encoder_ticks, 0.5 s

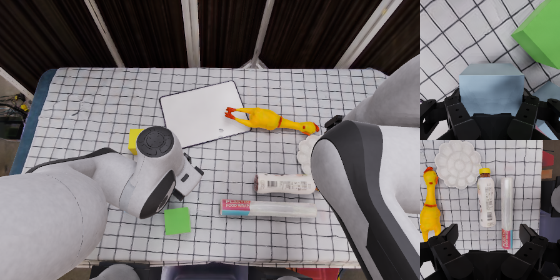R joints 0 -40 1 -152 0 112 46, 331 -248 309, -1 0 -100, -100 2 1, 85. L joints -14 -5 -10 -165 -3 159 59, 319 110 72, -1 0 -100, -82 58 1, 65. Camera 159 1 833, 37 1 -93, 6 -100 1
2047,1589,2057,314,2053,3317,2571,85,1886,1988,1936,169,2015,3862,2715,65

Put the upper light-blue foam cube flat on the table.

2047,1589,2057,314,2053,3317,2571,85,1893,2033,1936,171,2040,3906,2697,26
